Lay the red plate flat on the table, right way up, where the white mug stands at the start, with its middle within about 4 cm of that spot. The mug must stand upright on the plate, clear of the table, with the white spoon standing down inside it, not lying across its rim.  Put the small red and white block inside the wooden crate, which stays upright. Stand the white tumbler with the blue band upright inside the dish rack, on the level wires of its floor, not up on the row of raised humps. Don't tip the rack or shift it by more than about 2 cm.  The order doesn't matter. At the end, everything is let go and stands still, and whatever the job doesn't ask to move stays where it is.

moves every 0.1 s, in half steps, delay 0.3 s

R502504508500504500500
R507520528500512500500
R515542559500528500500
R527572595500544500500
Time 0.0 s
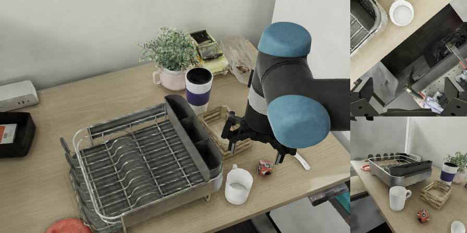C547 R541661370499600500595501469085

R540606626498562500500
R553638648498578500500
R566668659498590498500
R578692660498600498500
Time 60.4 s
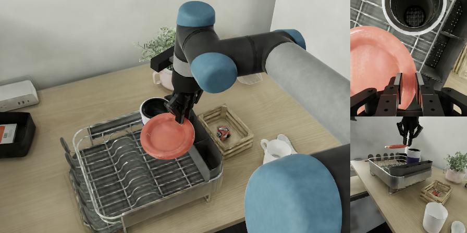C547 R512679415491600499574507566016

R705550426498592508490
R698556414498594508490
R678556409498590508490
R644552417500578506490
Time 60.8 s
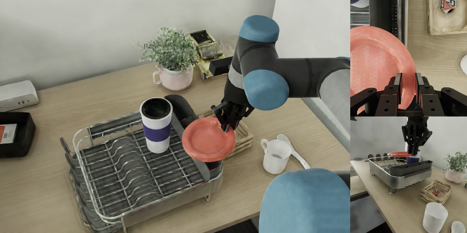C547 R541685409489599502594510534016

R603540435500558506490
R564526457500538504490
R535514474500522502490
R515506487500510502490
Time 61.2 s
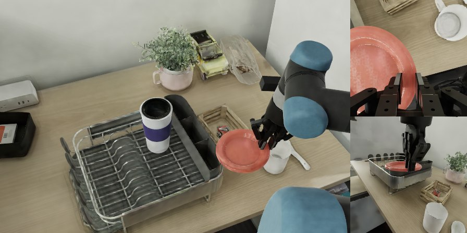C547 R560691400487599505599513502016

R506500494
hold
hold
hold
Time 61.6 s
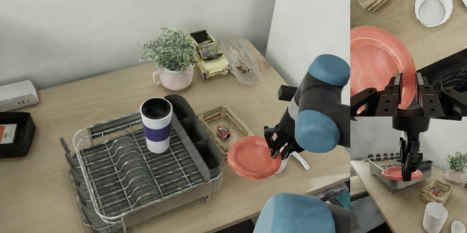C547 R565694396487599506599514490016

hold
hold
hold
hold
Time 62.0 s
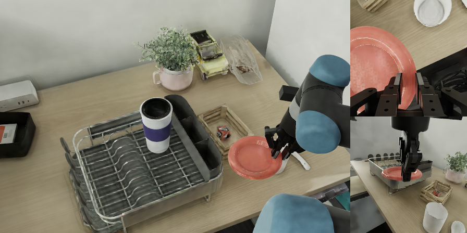C547 R566693396486599507598514490016

R500512500
R500524502
R500534502
R500542502
R500546502
R500548500
R500550500
R500550500
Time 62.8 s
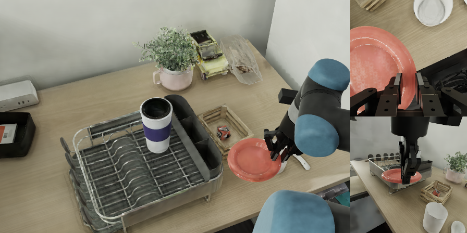C547 R566697396486599507598514490016

R500550500
R500550502500500502490
R500550502
R502550502
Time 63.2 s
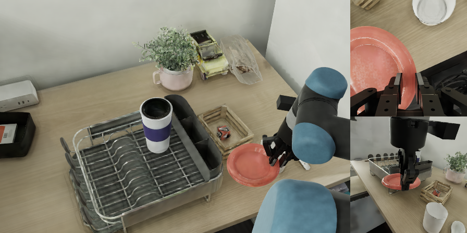C547 R566703396486599507598514490016

R502550502
R502550500
R500552500
R500552500
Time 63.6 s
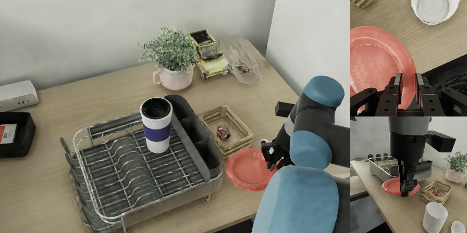C547 R565707396486599507598515490016

R500552500
R500550500500500502490
R500550500
R500550502
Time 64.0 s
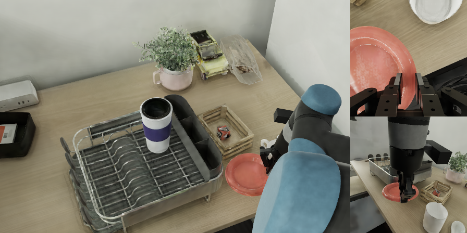C547 R566714396485599507598515490016

R502550502
R502550500
R502550500
R500550500
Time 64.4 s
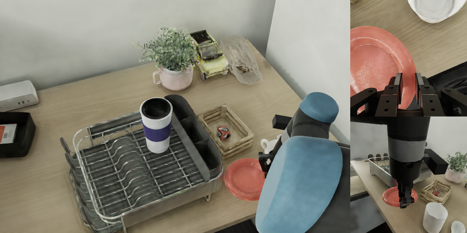C547 R565719396485599507598516490015

R500550500498500502490
R498550500
R494550500
R492550500
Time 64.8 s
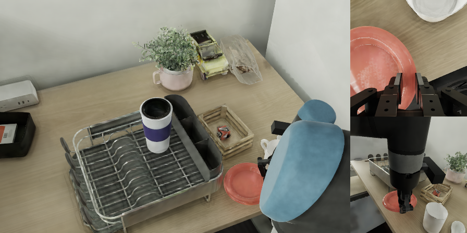C547 R566724396485599507598516490015

R492546500
R492542500
R492536500
R494530500
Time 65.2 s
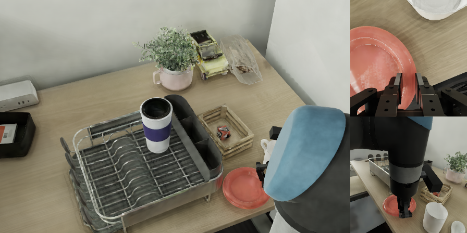C547 R565730396484598507598517489015

R496522500
R496516500
R498510500500500500520
R498506500500500500520
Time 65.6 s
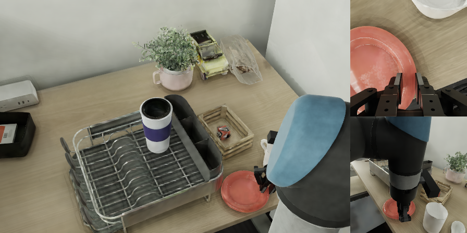C547 R565734396484598506598517489015

R498506500500500500520
R498504500500500500520
R498504500500500500516
hold
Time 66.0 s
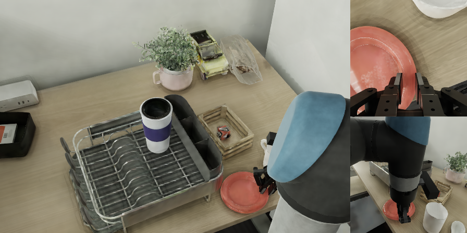C547 R564735396484598507598517489018

hold
hold
hold
hold
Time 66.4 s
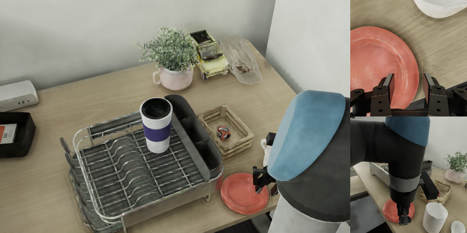C547 R564736396484598507598517489035

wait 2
R504482498
R506464498
R513438513500500500513
R520416531500500500513
R529402559502500500537
R536392582502500500537
R536400586502500500540
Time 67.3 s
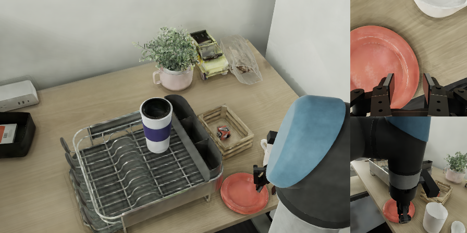C547 R564733396484598506598517489035

R536410582502500500536
R527436561500500500526
R518458539500500500513
R511476521
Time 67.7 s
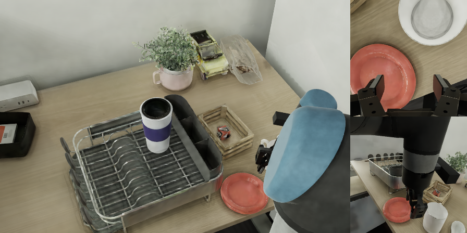C547 R568721404483598506598517489066

R507488512
R504494506
R504496504
R504498502
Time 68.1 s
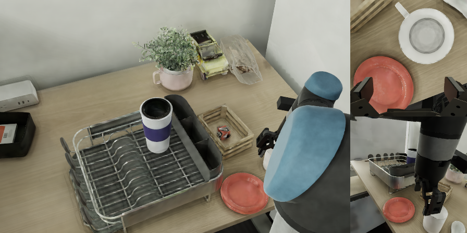C547 R570715410483598506598517490085

hold
hold
hold
hold
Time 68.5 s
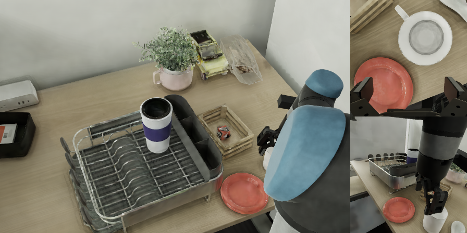C547 R571715410483598506598517490085

hold
R500502504504496500500
R503504514512486497500
R509506530522472497500
R514508543534458492500
R519508555544444490500
R521508559549436486500
